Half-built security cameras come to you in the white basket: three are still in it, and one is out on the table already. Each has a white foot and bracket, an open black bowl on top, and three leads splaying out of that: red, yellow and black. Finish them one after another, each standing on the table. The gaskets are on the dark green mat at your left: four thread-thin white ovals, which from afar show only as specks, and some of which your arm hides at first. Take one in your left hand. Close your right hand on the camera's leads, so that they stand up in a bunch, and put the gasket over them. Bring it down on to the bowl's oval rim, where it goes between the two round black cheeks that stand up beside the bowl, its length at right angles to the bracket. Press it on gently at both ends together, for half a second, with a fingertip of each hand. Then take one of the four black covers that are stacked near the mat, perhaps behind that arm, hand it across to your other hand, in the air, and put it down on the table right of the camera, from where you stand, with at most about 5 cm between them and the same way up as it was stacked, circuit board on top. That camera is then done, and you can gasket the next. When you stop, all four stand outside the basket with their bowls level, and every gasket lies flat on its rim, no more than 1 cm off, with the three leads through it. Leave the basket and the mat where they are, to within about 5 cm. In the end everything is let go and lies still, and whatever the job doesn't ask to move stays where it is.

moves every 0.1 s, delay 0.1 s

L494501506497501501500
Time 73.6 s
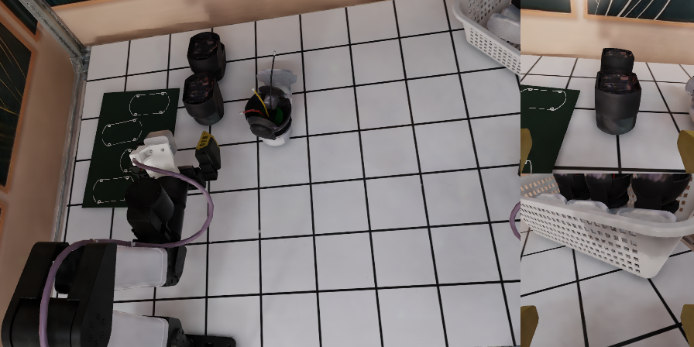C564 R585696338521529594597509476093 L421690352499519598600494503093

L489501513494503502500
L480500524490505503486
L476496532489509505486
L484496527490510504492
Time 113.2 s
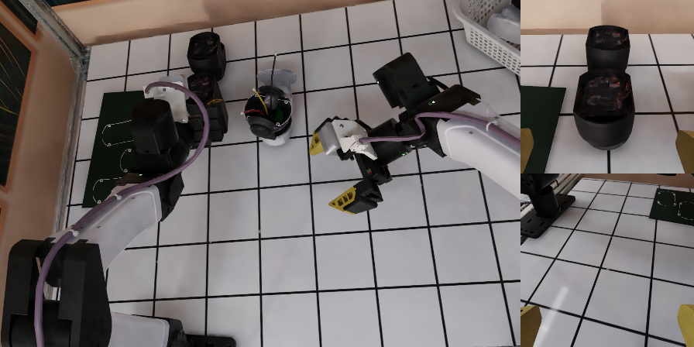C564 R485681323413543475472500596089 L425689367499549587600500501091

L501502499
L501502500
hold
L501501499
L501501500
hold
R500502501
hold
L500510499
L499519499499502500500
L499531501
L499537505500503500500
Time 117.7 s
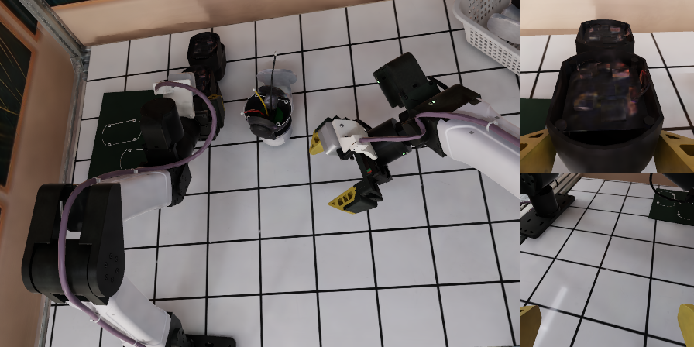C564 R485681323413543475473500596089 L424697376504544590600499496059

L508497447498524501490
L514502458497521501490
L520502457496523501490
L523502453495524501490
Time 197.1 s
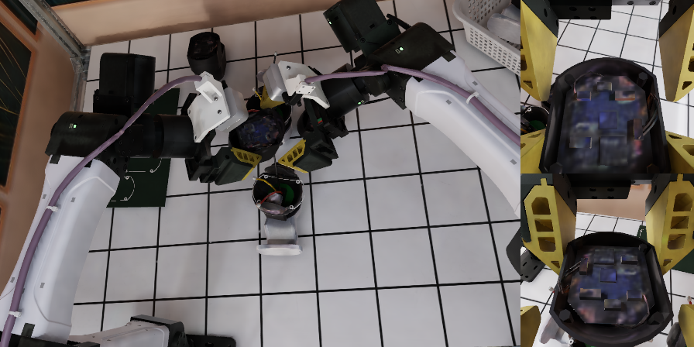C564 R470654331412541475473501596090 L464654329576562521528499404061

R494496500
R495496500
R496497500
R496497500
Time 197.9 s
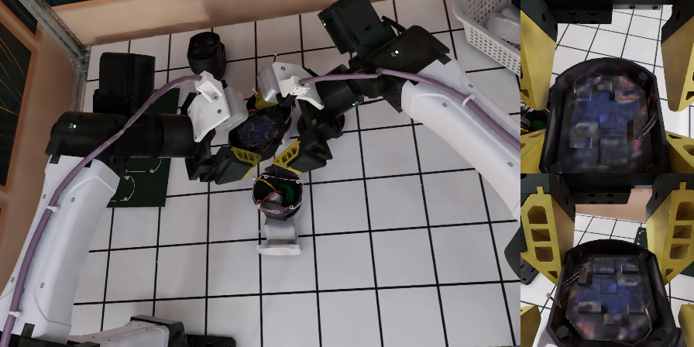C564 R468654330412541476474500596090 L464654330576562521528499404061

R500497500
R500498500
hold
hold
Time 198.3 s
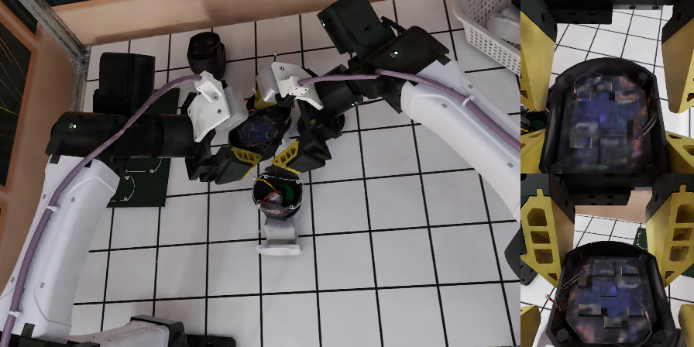C564 R468653330412541476474500597090 L464654330576562521528499404061

hold
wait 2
R500499500500500500460
R500499500500500500460
R500499500500500500471
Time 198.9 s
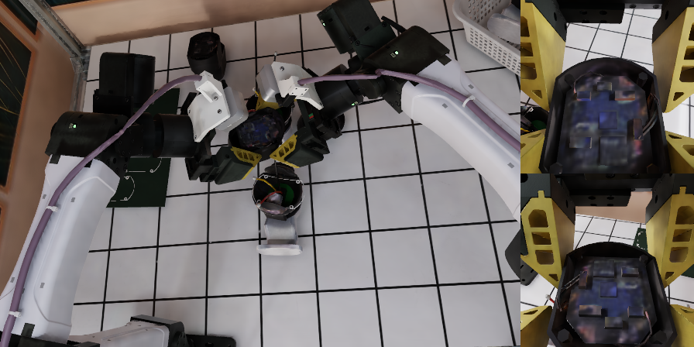C564 R468653331412541477474499597066 L464654330576562521528499404061

R500499499499499500483
R500499499499499500483
R500499499499499500483
hold
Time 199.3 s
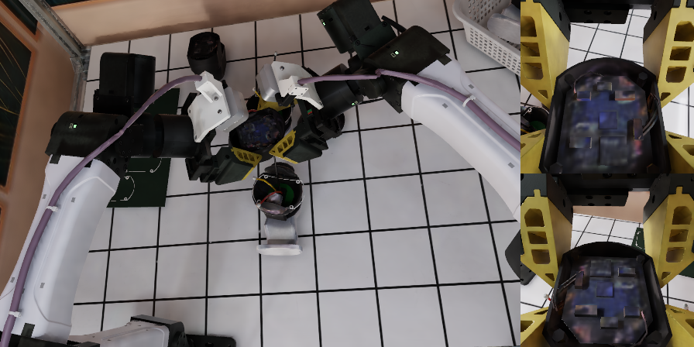C564 R468653331412542477474499597060 L464654330576562521527499404061

hold
L499502500
R499501499 L499502500
R499502499 L498503500500499501525
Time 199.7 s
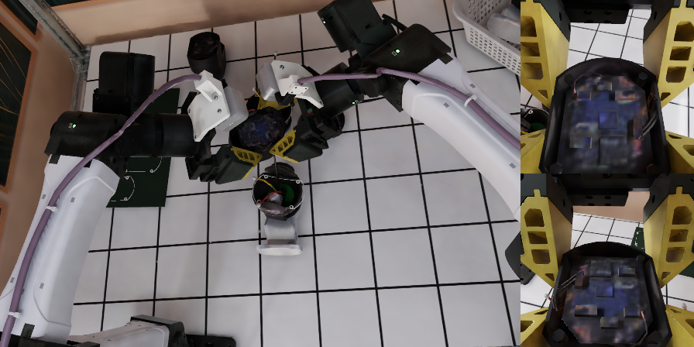C564 R468652331412542477475499597060 L464653330576561521527499404061

R499502499 L498503500500499501525
R499503499 L498503500500499501520
R499505500 L499502498
R499506500 L500502497
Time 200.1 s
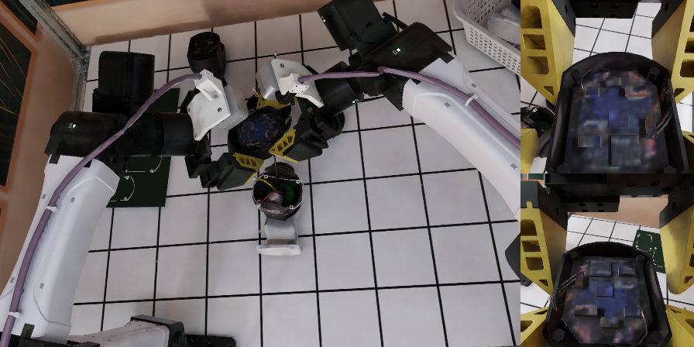C564 R468651330412541477474499596060 L464654330575562523528501404085

R500507501 L500502497
R500507501 L490501494
R500507501 L480500491
R500507501 L467498487
R500506501 L460496480498503499500
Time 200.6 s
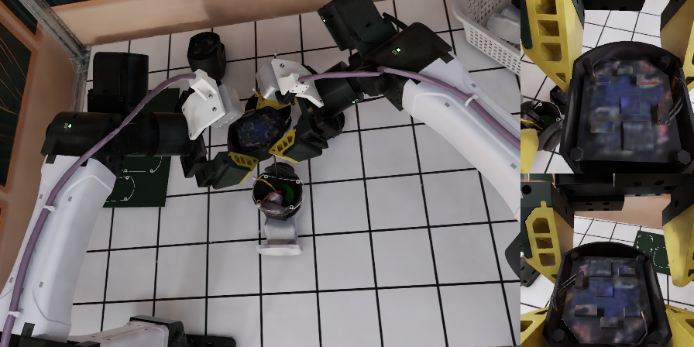C564 R468651330412541476474499596060 L460654331574562524530500405085

R500505500 L468494480499504499500
R508504499499501500490 L473500488501501500493
R516504499499502500490 L477505495501499500493
R520501499 L478509500501497500500
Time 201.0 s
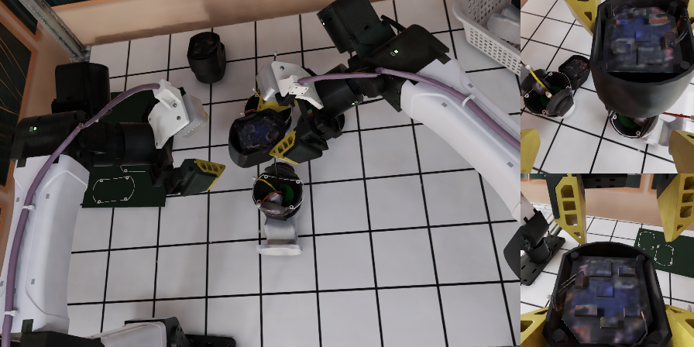C564 R468655330413542475473503596060 L448656330572564527534501406081

R525486497505505503490 L473516503500494500492
R530475493508507505490 L472520506500493501492
R532469488510509505490 L469522511501491502495
R521466495511507506490 L479514510502494502500
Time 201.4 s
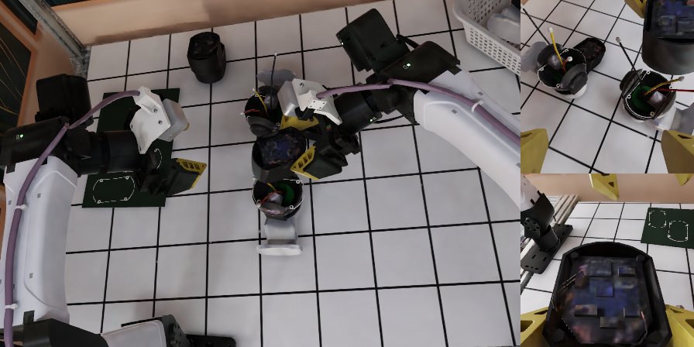C564 R476662327414544475477510597060 L439661332568565533543500410071

R518476499511509505490 L477516512502494503491
R519490500509511504490 L473519515501492503492
R524500497507514502490 L465526518500489504495
R518491504509512502490 L474522513500493503500
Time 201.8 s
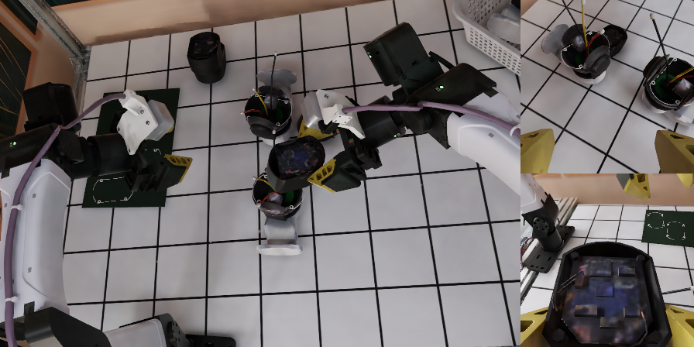C564 R482662321412542480482509598060 L431666335563566540551503414063

R514491509511514503490 L475521514500493503491
R513499510512515503490 L472521515500491503492
R517513506510518502490 L465526518499489504500
R512502512510515503490 L474521513499491503500
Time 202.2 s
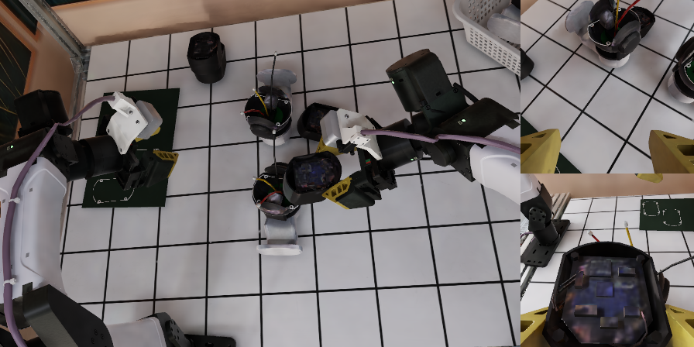C564 R487668318411543487490509599060 L422672340557568546559505419055

R509501517512516503490 L474520514499491503492
R507503519513516504490 L471521515499490503492
R510514514512518503490 L464526518498487503495
R507503516511515503490 L472522513498490502500
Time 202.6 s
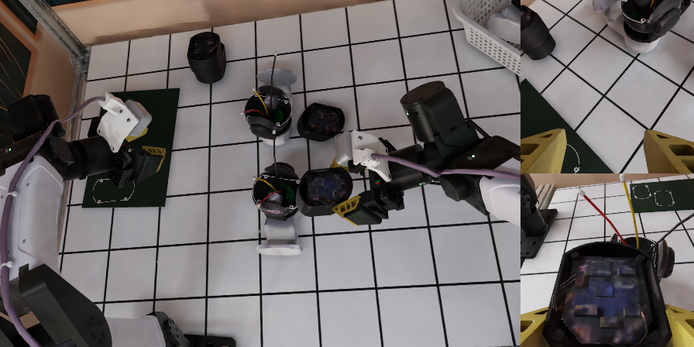C564 R490678316411544496500510600060 L414678344550570551566507426048

R505500519513516504490 L473522513498490502491
R504500520514517505490 L470521515499490503491
R507512516513518504490 L463526518498487503495
R504502517512515504490 L472522512498490502500
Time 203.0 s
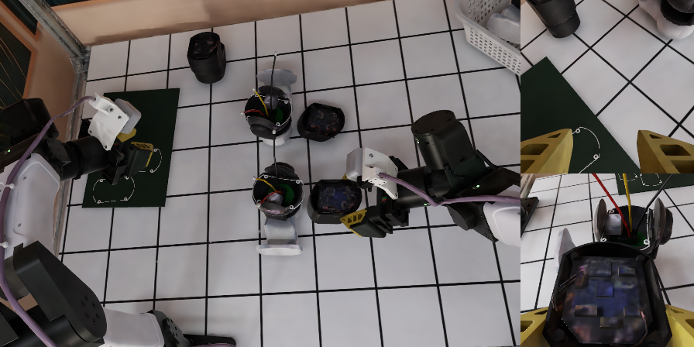C564 R493689315411546506511510599060 L405684348542572555573508433039

R501499520513515505490 L472522512498490502492
R500503521513515505490 L470522514498489502492
R503517517511516504490 L463527518497487503495
R502511517509514503490 L471521513498490502500
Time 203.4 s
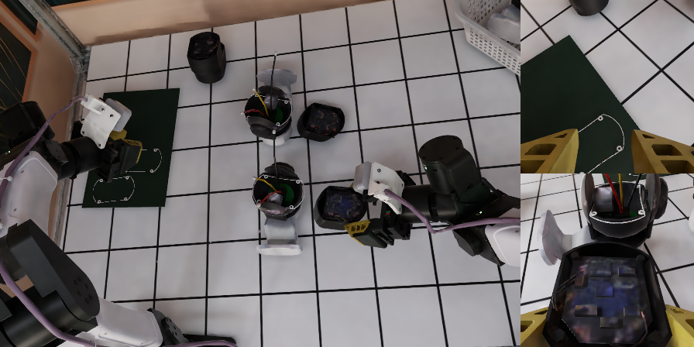C564 R495697315412545515520507598060 L397690352535574557580508440032

R499506521510513504490 L470517514499490503493
R495498525512511505490 L470513516500490503493
R494503522511510504490 L469515516499489503500
R496501519509509504490 L473512515499491503500
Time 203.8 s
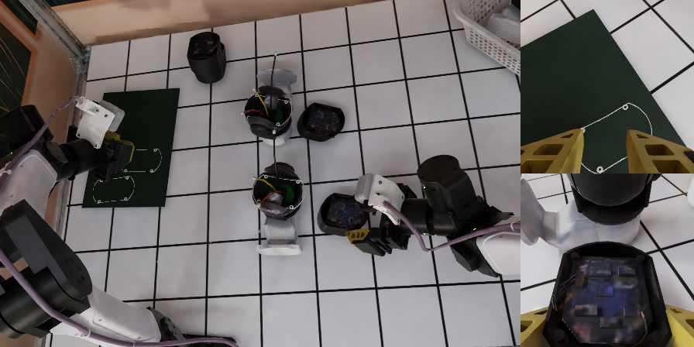C564 R495706315414546520526507596060 L389697355529576558585508448025

R496498519510508504490 L475505515501492504500
R496495520510507504490 L476501515502494504500
R496495518510507504490 L477502514502494503500
R496495517509506504490 L479503513501495502500
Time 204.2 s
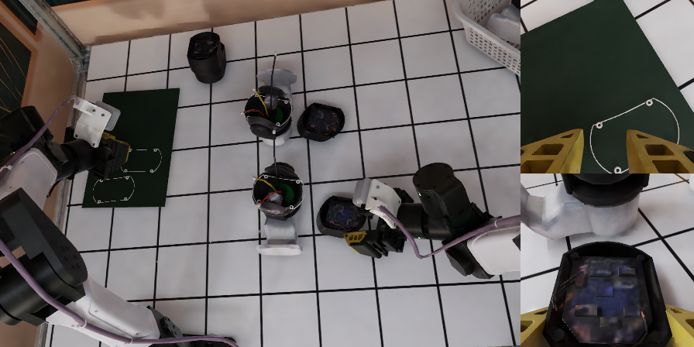C564 R494711316414545522528505596060 L384701357523578559588508454025

R497494515508506503490 L483502510501496502500
R499496514506507502490 L487499509501497502500
R500499513505507501490 L489497507501498502500
R501502513504507501490 L490497507
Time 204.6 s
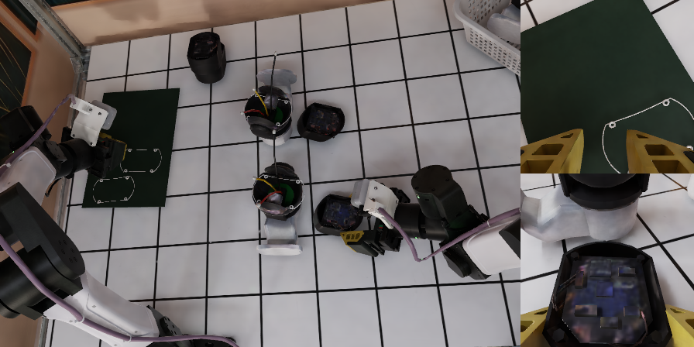C564 R493711317413542524527503596060 L382703358521578559589509456025

R502504512504507501490 L491497506
R503504511503507500490 L491498506
R504504510501507499490 L493498504
R504504509500507498490 L495499502
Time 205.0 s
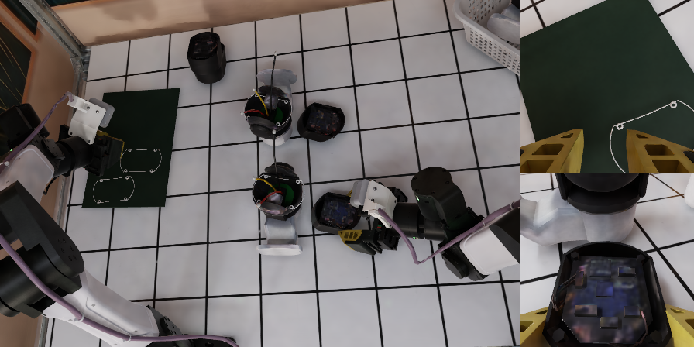C564 R492711318412540525527500596060 L380702359520578560590510457025

R504504509500507498490
R505504509500507498490
R505504509500507498490
R504503508500506499490
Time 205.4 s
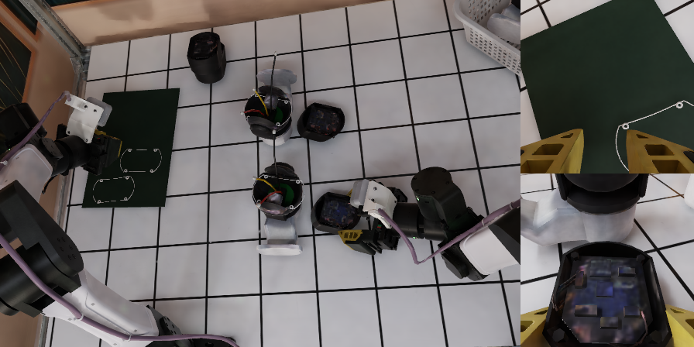C564 R492711318412539525527500596060 L379702360519578560590511457025

R504503507500506499490
R504503505500505498490
R504503503500503498490
R503503502
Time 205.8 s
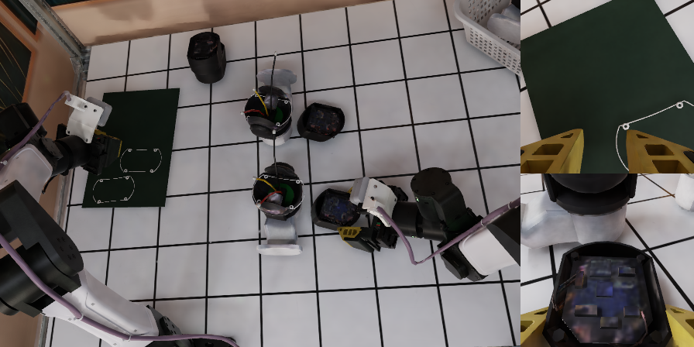C564 R492711319413539529531500595060 L379702360519578560590511457025

R503503500
R502503499
R502503499
R502503499
R501503498
R501503498
R501503498
R501502499
R501502499
hold
hold
hold
R501501499
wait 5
R500501499499500500525 L501508499498499498500
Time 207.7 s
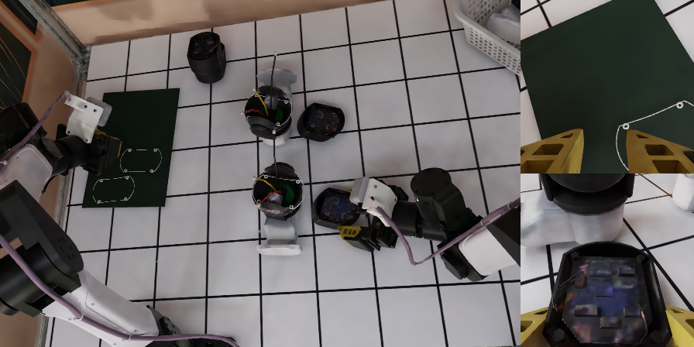C564 R492711320413540530532499595060 L379702360519578560590511457025

R500501499499500500525 L501516497497499497500
R499499500500500501519 L502522496495499497500
R495491503502499504500 L502523496495499496500
R495491503502499503500 L503522496495499496500
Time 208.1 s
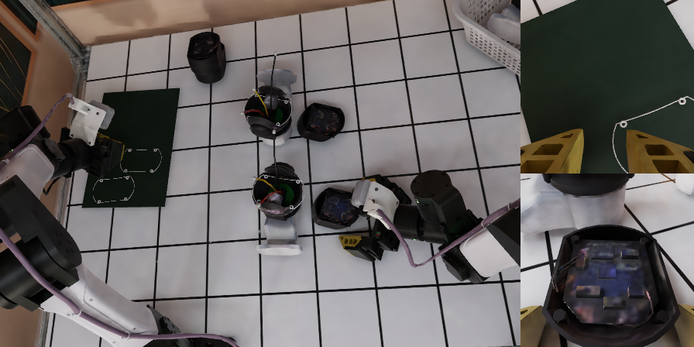C564 R494714319415543529533500595084 L380706359521579557590507457025

R496493502501499503500 L503521495495499497500
R496486502503499504500 L502517496496499497500
R496479503505499505500 L502515496497499498500
R496464503508500507500 L502513496497499498500
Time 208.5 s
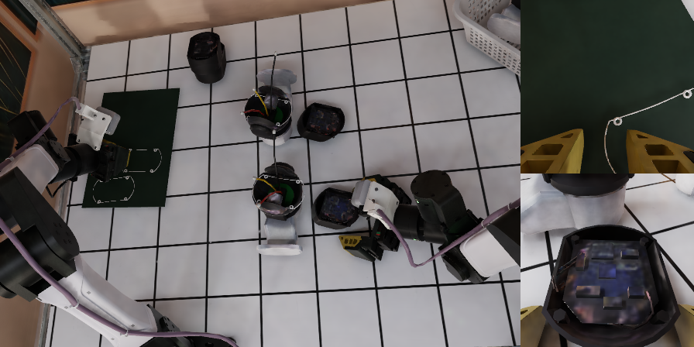C564 R494714319415543529533500595084 L380712358523581553590502457025

R496449503512500509500 L502512496497499498500
R496449504513499509500 L502509497
R508456513512501505496 L502507498
R521469519509503500500 L501504498
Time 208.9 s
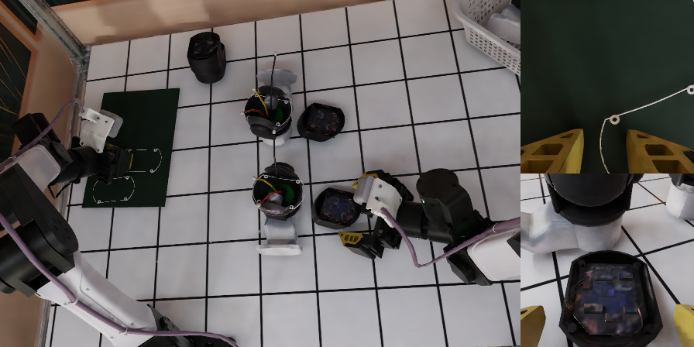C564 R494706319414539532534497594083 L381715357525582551590500457025

R528474522507504497500 L501504498
R530473523508503495494 L501504498
R529473522508501494494 L501504498
R529471524509500494500 L501504498
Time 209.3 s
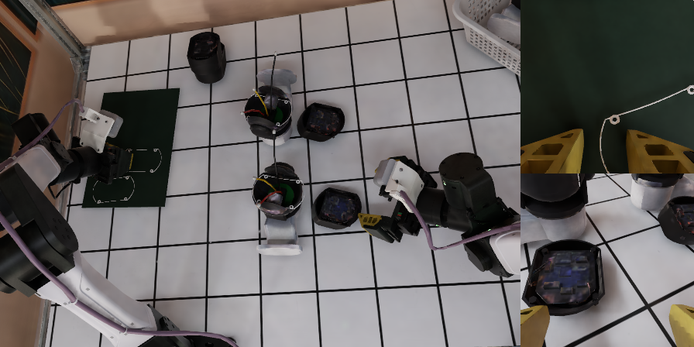C564 R505704325420544540542495590077 L381715357525582551590500457025

R518472519509498496500 L501504498
R518472518509497496494 L501504498
R520472519508497495494 L502504498
R527468524509498495500 L502504498
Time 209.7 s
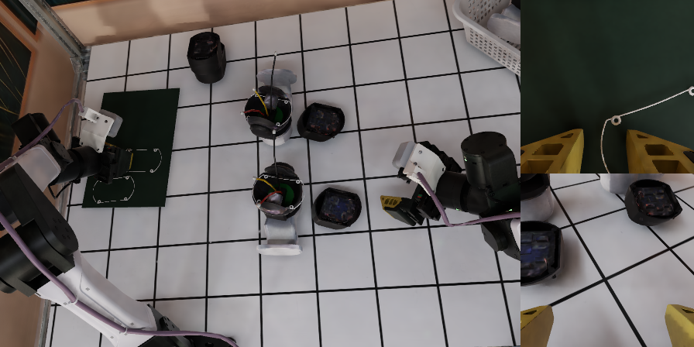C564 R515703331426552544547492588071 L380715358524582552591500458025

R519467521510497497500 L502504497
R518468519509496496494 L502504497
R520470519508496495494 L502504497
R527466524508498494500 L502503497
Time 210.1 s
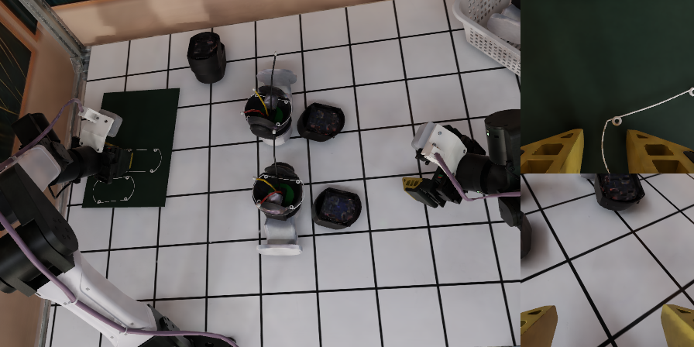C564 R524700337433557547550489586066 L380715358524582552591500458025

R520467520509497497500 L502503497
R519468519508497496493 L502504497
R522470520507497495493 L502503497
R530467526508499494500 L502503497
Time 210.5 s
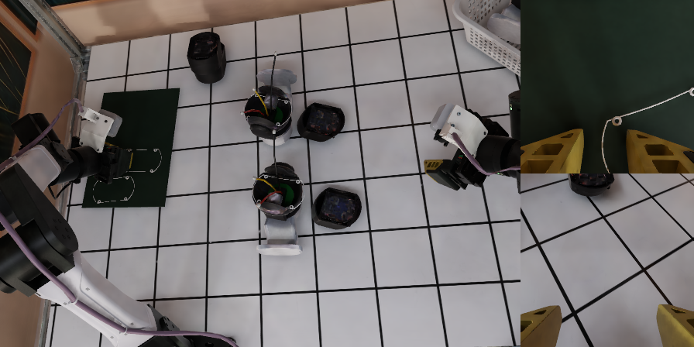C564 R533698343438562548552486584060 L380715358524582552591500458025

R522471522508498495500 L502504497
R522477520505498495494 L502504497
R524481521503498493494 L502503497
R532480527503500492500 L502503497
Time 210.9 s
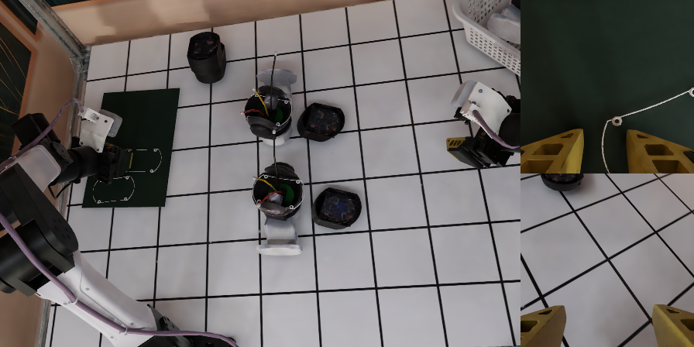C564 R542692349443565551553482583054 L380715358524582552591500458025

R526483523504500493500 L502503497
R526485520503500493494 L502503497
R527485521502500492494 L502503497
R535482528502501491500 L502504497
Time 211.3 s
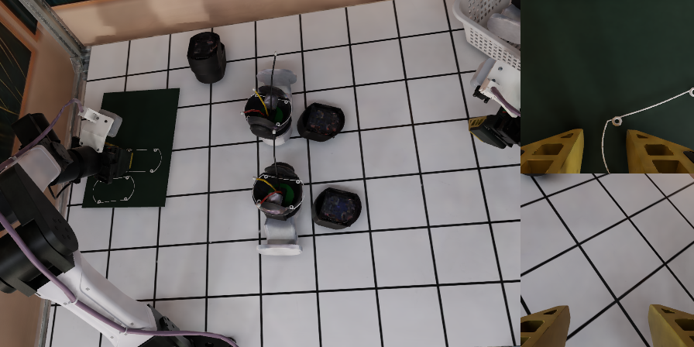C564 R551690355450570551555480581049 L380715358524582552591500458025

R528483523503500493500 L502503497
R528484521502500493494 L502503497
R529486520500500493494 L502503497
R536483527500501492500 L502503497
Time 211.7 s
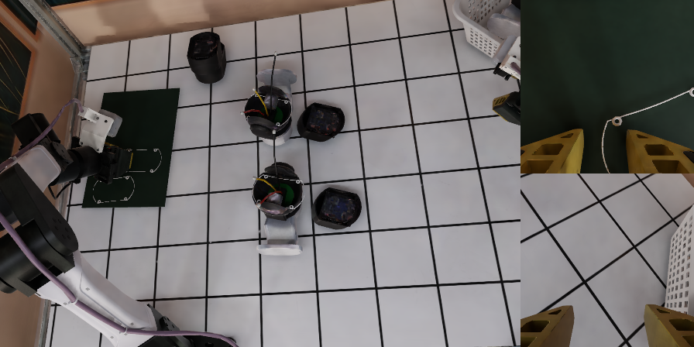C564 R561687361456574551557478579044 L380715358524582552591500458025

R528485521502500493500 L502503497
R527486519501500493494 L502504497
R528487519499499493494 L502503497
R534484525499500493500 L502503497
